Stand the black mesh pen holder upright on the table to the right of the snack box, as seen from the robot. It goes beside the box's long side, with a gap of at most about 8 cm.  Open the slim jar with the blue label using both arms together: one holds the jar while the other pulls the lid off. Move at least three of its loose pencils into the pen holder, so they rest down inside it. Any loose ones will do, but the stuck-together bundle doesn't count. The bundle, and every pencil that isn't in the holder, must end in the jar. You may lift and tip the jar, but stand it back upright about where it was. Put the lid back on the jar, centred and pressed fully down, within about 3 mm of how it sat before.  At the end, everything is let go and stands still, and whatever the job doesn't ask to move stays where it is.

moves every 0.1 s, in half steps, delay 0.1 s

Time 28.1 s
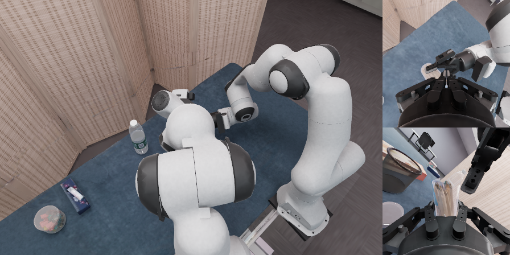C555 R498742414404512476476423559051e588626390 L509726413532587538595472485001e510608297

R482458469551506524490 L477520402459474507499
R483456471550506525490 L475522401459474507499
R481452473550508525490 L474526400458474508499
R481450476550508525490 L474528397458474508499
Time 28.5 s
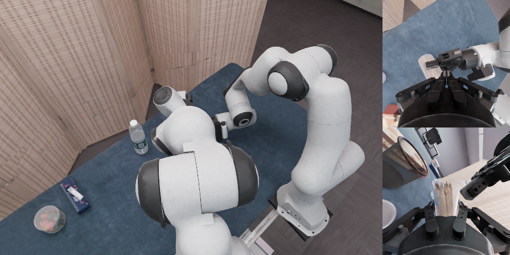C555 R495741408403507477485408536051e586626389 L507728405528593525596471501001e511607294

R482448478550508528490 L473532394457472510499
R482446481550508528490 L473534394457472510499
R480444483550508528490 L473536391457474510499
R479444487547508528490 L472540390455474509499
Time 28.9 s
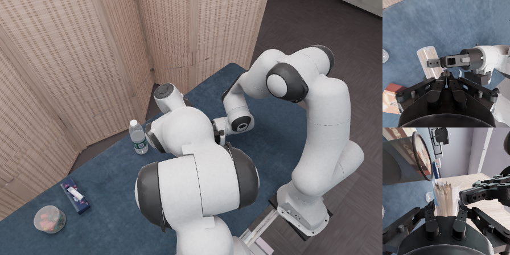C555 R492739401403502476495401510051e584626388 L505730397525596511595474518001e511606293

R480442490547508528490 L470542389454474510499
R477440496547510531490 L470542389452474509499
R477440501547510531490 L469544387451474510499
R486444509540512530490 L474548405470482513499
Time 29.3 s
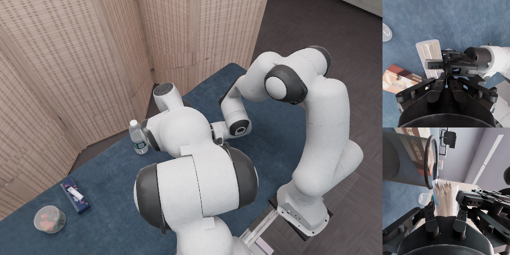C555 R489737395404498473507401484051e582626386 L503732388524597497592479534001e511606292

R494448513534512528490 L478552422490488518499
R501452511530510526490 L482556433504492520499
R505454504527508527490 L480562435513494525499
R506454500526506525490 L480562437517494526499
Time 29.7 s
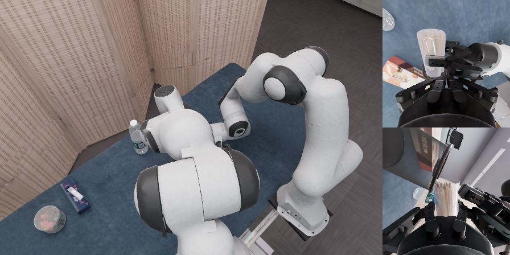C555 R488736394403495474514407465051e581626386 L503733384521598496591482538001e512605290

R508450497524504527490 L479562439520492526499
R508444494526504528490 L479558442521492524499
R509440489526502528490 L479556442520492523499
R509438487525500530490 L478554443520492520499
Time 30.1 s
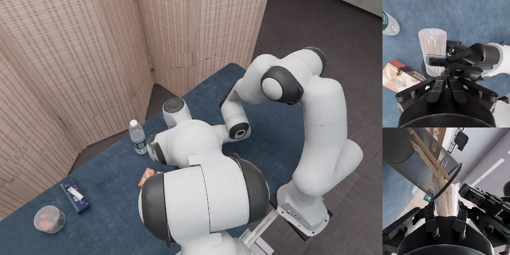C555 R488737393404492475520415452051e581628388 L504736382512599510592485536001e514604286

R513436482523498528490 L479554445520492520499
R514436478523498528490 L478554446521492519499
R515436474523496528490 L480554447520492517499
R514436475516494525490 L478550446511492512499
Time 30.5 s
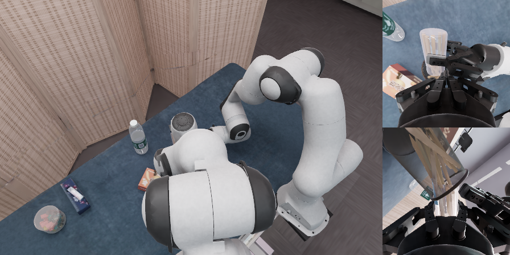C555 R489737392404488475525425439051e580629389 L504738382503597525593488534001e516603283

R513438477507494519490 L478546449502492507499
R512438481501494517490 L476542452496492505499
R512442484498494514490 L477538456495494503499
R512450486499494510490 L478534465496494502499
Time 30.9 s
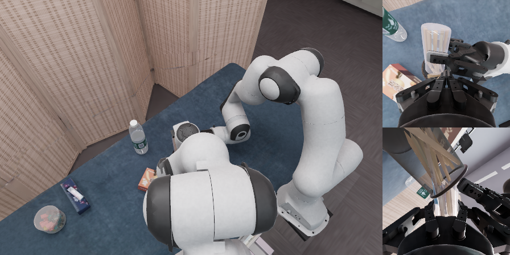C555 R489735391405485474529430435052e580630389 L504740380500595530593490535001e516603283

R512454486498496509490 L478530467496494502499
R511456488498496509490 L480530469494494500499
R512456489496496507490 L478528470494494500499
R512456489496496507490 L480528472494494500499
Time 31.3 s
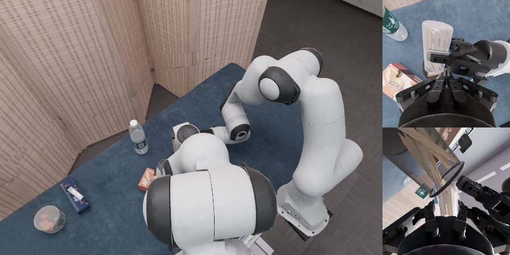C555 R489734391405484473530430435051e580630389 L504741379499595530593490535001e516603283

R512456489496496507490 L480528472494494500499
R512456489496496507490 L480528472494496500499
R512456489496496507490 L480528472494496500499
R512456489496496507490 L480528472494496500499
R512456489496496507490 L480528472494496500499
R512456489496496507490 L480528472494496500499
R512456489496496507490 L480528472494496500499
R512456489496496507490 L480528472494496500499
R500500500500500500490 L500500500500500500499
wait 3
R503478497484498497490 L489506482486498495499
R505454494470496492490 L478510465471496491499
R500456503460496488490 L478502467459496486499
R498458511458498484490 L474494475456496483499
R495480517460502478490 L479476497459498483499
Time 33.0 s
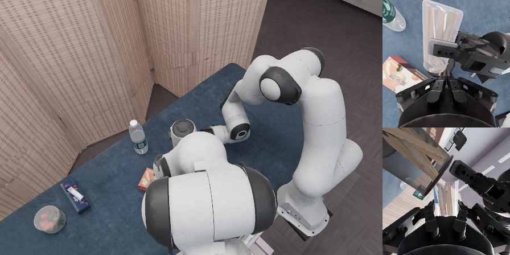C555 R489731391406482472531421446051e580628388 L503743375505599516592489539001e516603283

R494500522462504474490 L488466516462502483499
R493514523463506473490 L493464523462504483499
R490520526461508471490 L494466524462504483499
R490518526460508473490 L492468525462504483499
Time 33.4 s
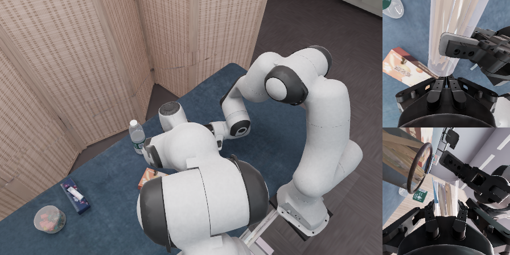C555 R488728393405485473524410464051e582625385 L501738374515599496590488542001e513604286

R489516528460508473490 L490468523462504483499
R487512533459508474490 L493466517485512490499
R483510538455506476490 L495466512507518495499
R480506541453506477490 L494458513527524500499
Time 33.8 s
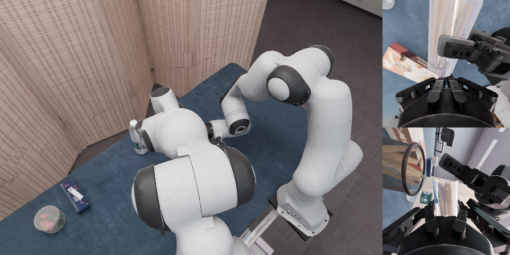C555 R487729396404491475513402484051e583623384 L501735376524595481590485542001e510606292

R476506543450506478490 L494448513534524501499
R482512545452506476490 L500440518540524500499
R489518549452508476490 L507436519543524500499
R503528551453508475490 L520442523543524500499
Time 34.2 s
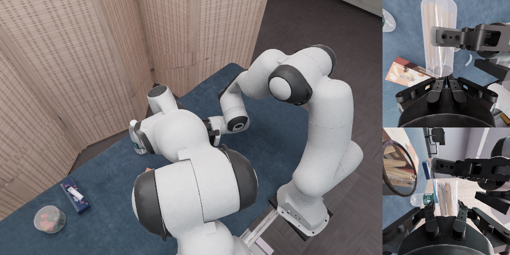C555 R485728400403494476504401510051e584623384 L499731381524597493594479528001e511605289

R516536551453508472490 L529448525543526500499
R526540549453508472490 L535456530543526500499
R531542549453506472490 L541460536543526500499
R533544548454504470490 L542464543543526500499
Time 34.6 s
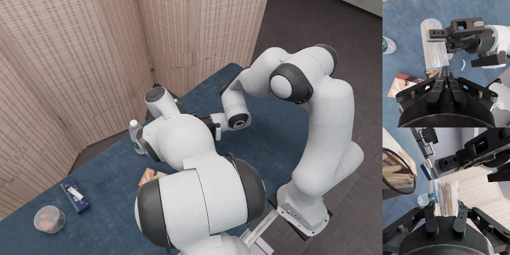C555 R488731406402499479494406535051e585623385 L500726388526596510596473511001e513604285

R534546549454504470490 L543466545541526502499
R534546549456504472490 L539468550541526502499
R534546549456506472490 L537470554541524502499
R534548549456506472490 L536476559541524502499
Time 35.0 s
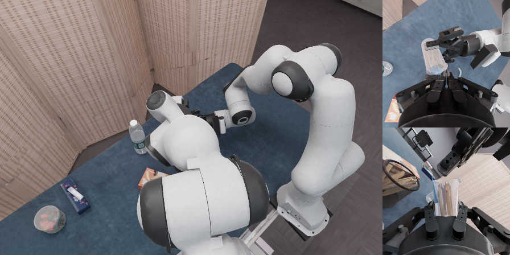C555 R493735411402505479483419557051e588623386 L504723396529592526596471493001e514604285

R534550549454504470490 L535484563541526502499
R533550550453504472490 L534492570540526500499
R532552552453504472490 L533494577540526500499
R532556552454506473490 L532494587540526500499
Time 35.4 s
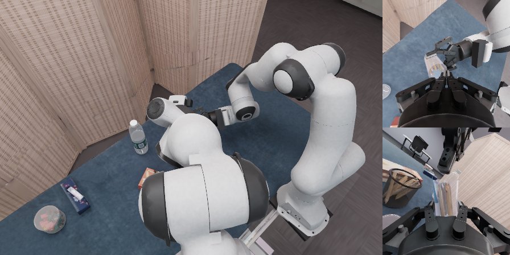C555 R499739416403512477475438575051e590623388 L508722404534585541594474476001e514604288

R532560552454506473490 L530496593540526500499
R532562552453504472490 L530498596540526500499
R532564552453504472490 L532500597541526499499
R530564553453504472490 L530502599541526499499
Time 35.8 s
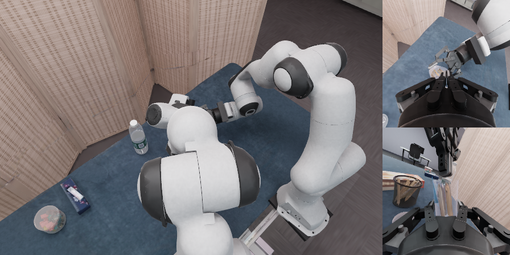C555 R505742421405518474469462587051e591624390 L510723415540576552589480460001e511607296

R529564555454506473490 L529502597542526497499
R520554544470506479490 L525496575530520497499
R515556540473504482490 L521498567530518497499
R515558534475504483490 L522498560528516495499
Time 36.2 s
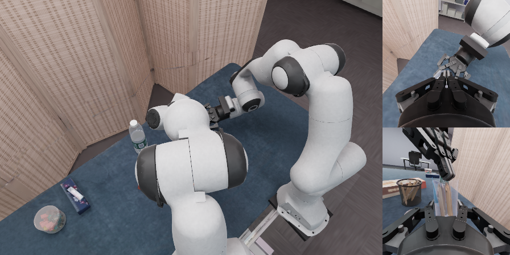C555 R509746426407522471467485593051e591627393 L513728425546567559584488448001e508612305

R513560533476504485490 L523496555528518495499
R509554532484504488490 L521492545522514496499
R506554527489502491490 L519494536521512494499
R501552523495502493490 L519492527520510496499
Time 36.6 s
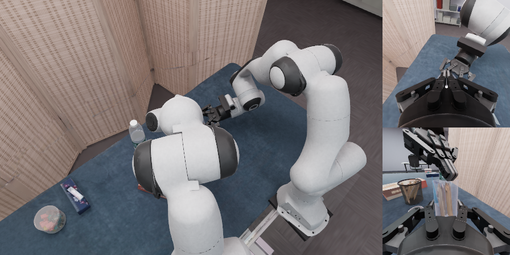C555 R511751428408524469467497594051e591629396 L514731430551560562581493441001e505616311

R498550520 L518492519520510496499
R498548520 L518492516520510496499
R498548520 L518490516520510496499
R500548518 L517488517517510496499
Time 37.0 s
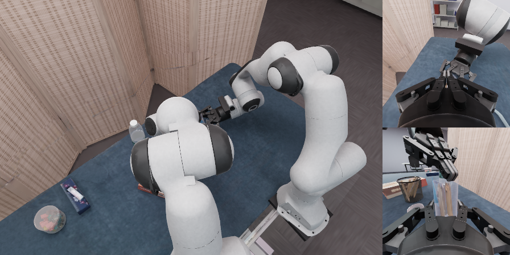C555 R512754428408525468467499594051e590632398 L514735431553556563578496438001e503619314

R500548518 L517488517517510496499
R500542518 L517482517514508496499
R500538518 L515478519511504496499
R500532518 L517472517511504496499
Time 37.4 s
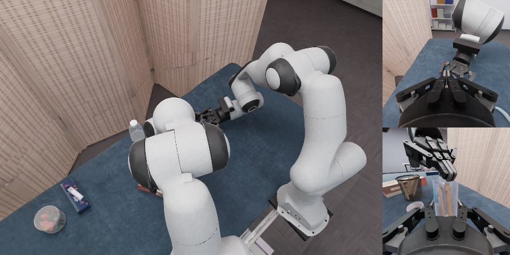C555 R512756428409525468467501594051e590634399 L514737431555554564576499435001e501620315

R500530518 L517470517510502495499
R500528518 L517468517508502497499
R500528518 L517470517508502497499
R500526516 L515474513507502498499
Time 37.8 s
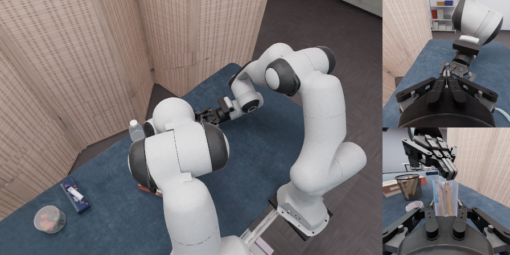C555 R512757429409525468467500595051e589634400 L515737432556552564576499435001e501620315

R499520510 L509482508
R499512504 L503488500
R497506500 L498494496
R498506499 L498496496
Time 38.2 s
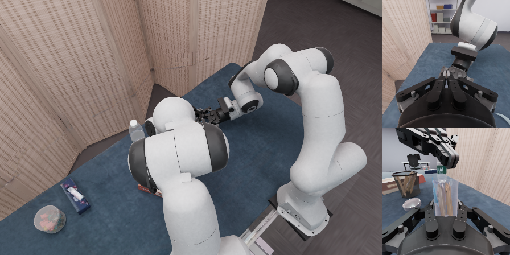C555 R512759431408525469468500595051e589636401 L516734434557550565575500434001e501620315

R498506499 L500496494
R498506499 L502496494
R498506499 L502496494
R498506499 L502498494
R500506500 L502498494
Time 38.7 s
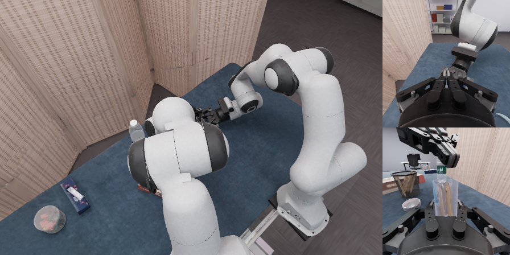C555 R511759431408525469468499595051e590636401 L516734434557550565575500434001e501620315

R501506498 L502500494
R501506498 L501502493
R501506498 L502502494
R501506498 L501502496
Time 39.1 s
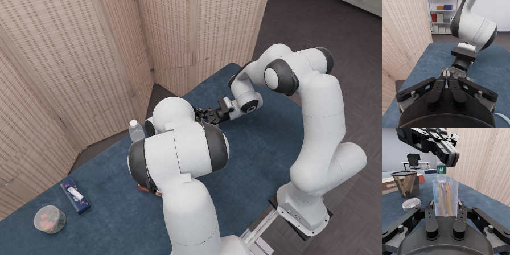C555 R511759431408525469468499595051e590636401 L516734434557550565575500434001e501620315

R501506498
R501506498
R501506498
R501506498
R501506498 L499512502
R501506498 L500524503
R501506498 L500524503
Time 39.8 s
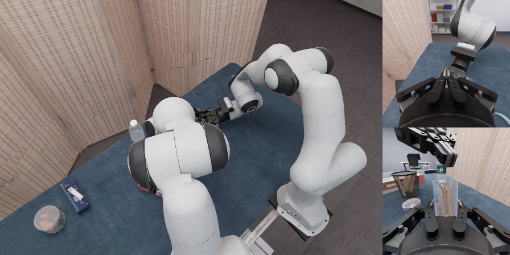C555 R511759431408525469468499595051e590636401 L516734433557550565575500434001e501620315

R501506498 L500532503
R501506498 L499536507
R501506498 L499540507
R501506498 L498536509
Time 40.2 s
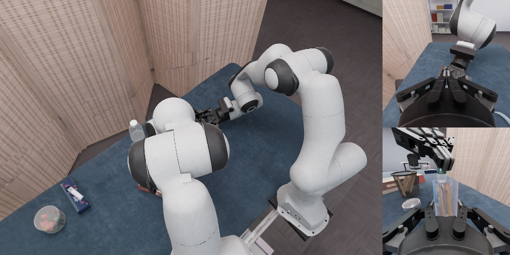C555 R511759431408525469468499595051e590636401 L516736432557550565576500435001e501620315

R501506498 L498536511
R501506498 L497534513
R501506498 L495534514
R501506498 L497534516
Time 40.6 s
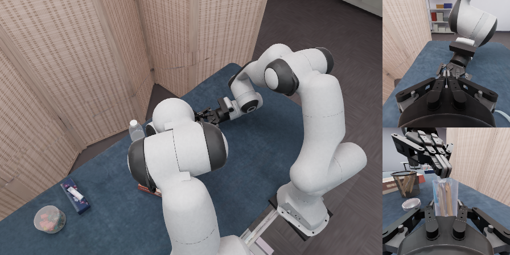C555 R511759431408525469468499595051e590636401 L517738431557551565575500434001e501621316

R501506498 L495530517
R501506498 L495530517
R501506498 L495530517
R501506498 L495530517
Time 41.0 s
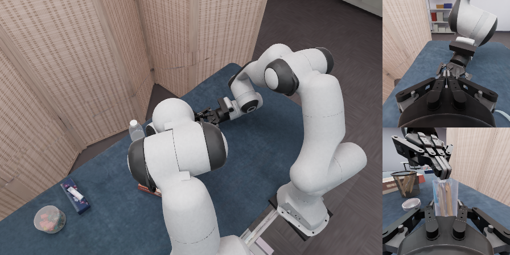C555 R511760431408526469468499595051e590636401 L517739431557550565575500434001e500621316

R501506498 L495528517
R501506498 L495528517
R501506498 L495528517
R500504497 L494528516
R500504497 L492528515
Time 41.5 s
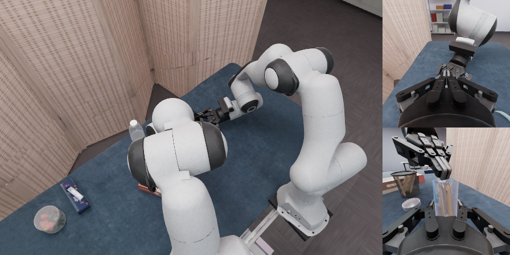C555 R512760431408526469468499595051e590636401 L517739432557550565575500434001e500622317

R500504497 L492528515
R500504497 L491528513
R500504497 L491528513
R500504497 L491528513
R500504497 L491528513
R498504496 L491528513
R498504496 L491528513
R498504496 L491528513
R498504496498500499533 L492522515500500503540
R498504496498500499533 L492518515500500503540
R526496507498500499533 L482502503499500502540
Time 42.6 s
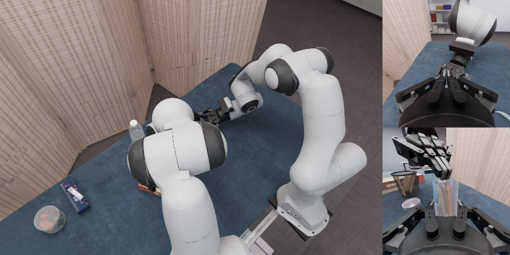C555 R512760431408526469468499595055e590636401 L517739432557549565575501434009e500622317

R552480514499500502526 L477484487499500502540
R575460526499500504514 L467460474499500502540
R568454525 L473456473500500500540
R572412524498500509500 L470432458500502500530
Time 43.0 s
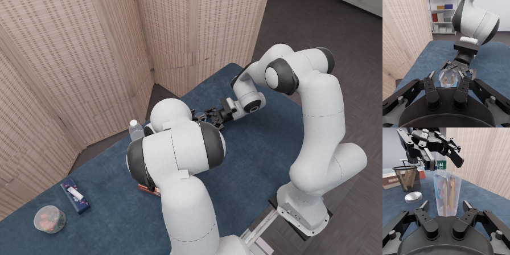C555 R518763433409529470469500595085e591637402 L514739432556549567576501435061e500622317

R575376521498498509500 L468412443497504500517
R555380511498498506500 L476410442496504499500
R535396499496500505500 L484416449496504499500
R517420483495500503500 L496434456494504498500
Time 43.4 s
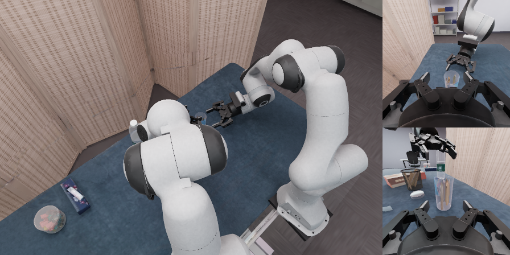C555 R527756439409529470468498595085e596634402 L508730430556548568576503435085e500617311

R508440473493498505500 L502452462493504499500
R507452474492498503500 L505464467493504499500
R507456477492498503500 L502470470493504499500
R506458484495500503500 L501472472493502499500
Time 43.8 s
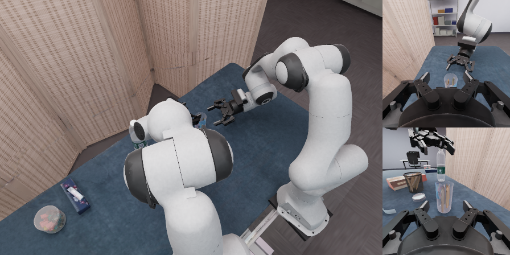C555 R528753438409528470468498595085e598630399 L508723428556548568576503435085e502614306

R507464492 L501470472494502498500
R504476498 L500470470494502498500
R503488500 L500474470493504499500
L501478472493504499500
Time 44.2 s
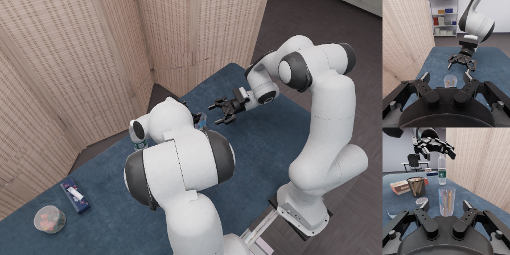C555 R529747437408526470469500595085e599627397 L508721427556548568576503435085e503613305

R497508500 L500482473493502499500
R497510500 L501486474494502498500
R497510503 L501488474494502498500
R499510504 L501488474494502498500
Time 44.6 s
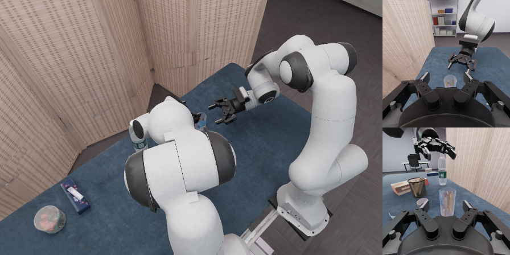C555 R529747436408526470468500595085e599626396 L508720427556549567576503435085e503612304

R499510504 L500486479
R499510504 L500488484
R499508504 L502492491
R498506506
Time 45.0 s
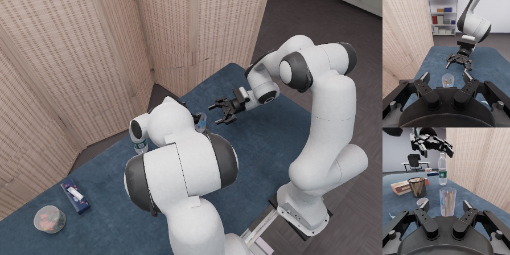C555 R529747436408526469468500595085e599627396 L507719424557549566575501434085e504611301

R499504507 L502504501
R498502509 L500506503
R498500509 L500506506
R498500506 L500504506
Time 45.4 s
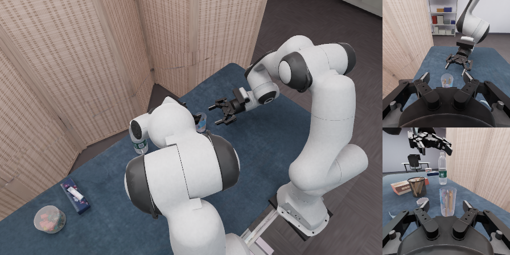C555 R529748436409526469468500595085e599627396 L508718423557550566575501434085e504610300

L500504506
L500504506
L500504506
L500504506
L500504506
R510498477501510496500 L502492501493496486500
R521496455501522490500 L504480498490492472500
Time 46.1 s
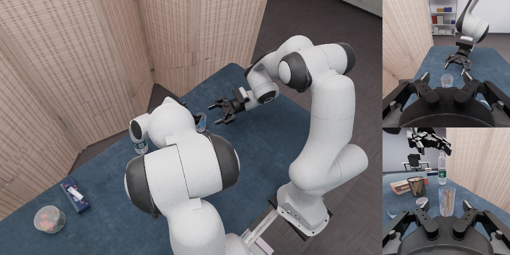C555 R529748437409526469468500595085e598627396 L508718423557549566576500434085e504610300

R528494432503532484500 L505470494486490461500
R534484410504536480500 L501464490484488454500
R526476395504532477500 L498460487483486453500
R516474391504528474500 L498458485483484453500
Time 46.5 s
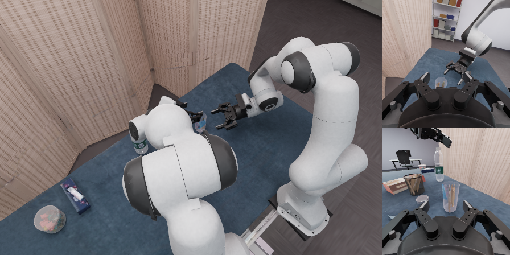C555 R531751431407532482481501598085e599623392 L510715423563542565576480439085e503610300

R499482395506518476500 L500458482483484453500
R484492400506510476500 L504456480483484453500
R472504411504502477500 L506454478484482451500
R464514420504498480500 L504450480484480451500
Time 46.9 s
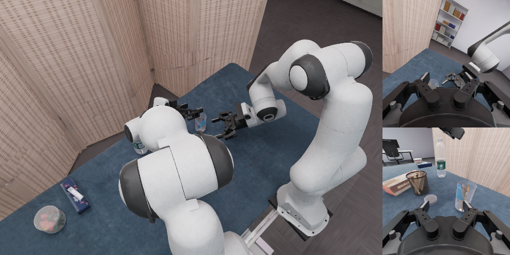C555 R530751417410542490489501599085e598615381 L510710421569533564571455446085e502610299

R477510445503498484500 L502458483489484467500
R479512452503498487500 L500460482492484469500
R482512460503498487500 L500460484494484471500
R482512463503498487500 L500462484492484469500
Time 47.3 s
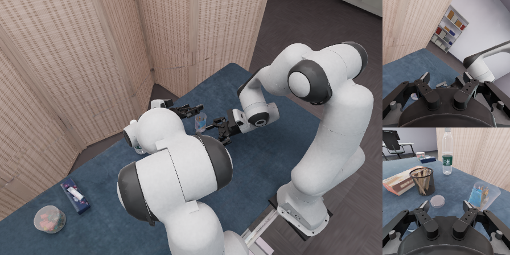C555 R524754409414549487486500599085e595614377 L511707420571525566564438454085e501610298

R488508468502498489500 L498468485494486479500
R488508474504500490500 L496472486495488482500
R489508479502500491500 L496474489496488483500
R489508482502500491500 L496474489498488485500
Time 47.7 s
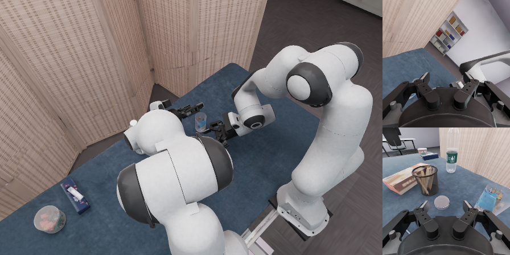C555 R521756405416552485483500599085e593614375 L512705419571520567558429459085e501609297

R490508484502500491500 L495476490498488485500
R489508485502502491500 L495476490499488486500
R489510485502502491500 L495476490499488486500
R489510485501502493500 L495476490499488486500
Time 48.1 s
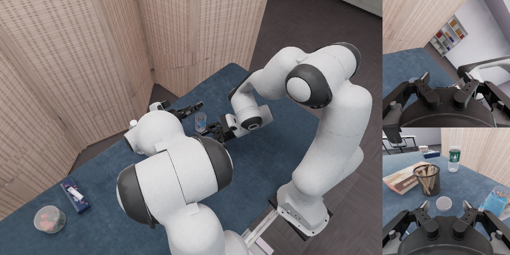C555 R519756402417554484481500598085e592614375 L512704419571517568554425462085e501609297

R492510488501502493500 L495478490499490489500
R497510492501502493500 L495480490501490493500
R500508497500502494500 L494480492501492496500
R501508498500504494500 L494480492501492496500
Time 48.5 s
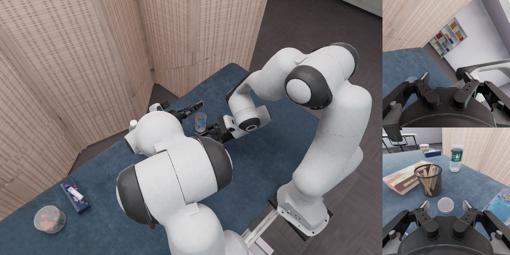C555 R517757401418555484480500598085e591614374 L512703418571515569551422464085e501609297

R501508498500504494500 L494480492503492497500
R501508498500504494500 L495482490503494497500
R500506497 L497488492
R500504497 L500494494
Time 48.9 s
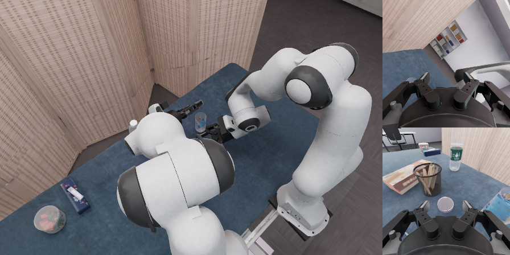C555 R517757401419557485481500598085e591614374 L512701418569513571551421465085e502609296

hold
L500504503
L499504504
L499504504
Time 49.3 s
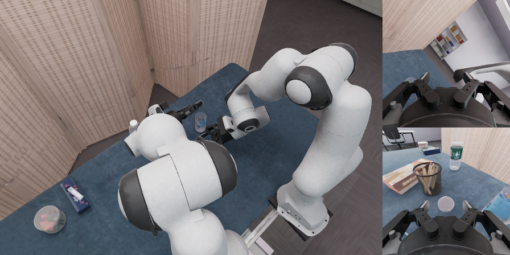C555 R517758400419557485482500598085e591614374 L512700417569513572551421465085e503608294

L499504504
L499504504
L499504504
L499504504
L499504504
R481518497 L499504504
R461536493 L499504504
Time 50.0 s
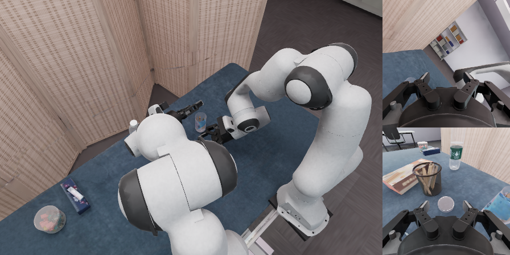C555 R517758401419557485482500598085e590614374 L512700417569513571551421465085e503608294

R451550489 L499504504
R448560489 L499504504
R464556495 L499502504
R480548501 L500500506
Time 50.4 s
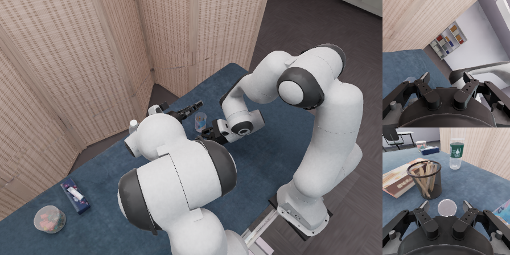C555 R511763398419557485483502599085e586618377 L512701417569513571550421466085e503608295

R493530508504498501485 L499498504
R498514509506498502485
R499502510506498502487
R501498508506498502500
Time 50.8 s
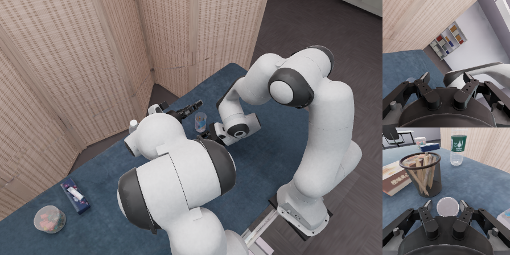C555 R510768398420558484483503598070e582622380 L511701417569513571551421465085e502608295

R500498506506498502500
R500498506506498502500
R500498506
R500498506
